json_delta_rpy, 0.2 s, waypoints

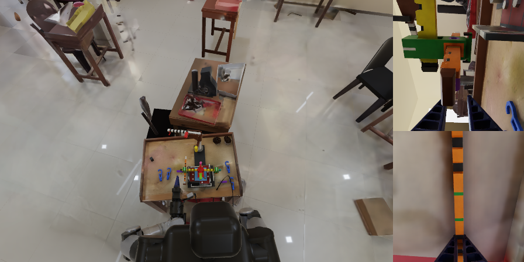R 141 -57 -212, 2 2 -100, -19 -98 -3, 7. L 401 152 109, 100 -9 0, 0 -7 -100, 24. Camera 51 19 1338, 50 -1 -87, -4 -100 -2

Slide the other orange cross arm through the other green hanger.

{"right": {"position": {"x": -1.7, "y": 1.2, "z": 0.1}, "rotation": {"roll": 0.0, "pitch": 0.1, "yaw": 0.1}, "grip": 0.00}, "left": {"position": {"x": -0.2, "y": 0.1, "z": -0.3}, "rotation": {"roll": 0.0, "pitch": -0.1, "yaw": 0.0}, "grip": 0.24}}
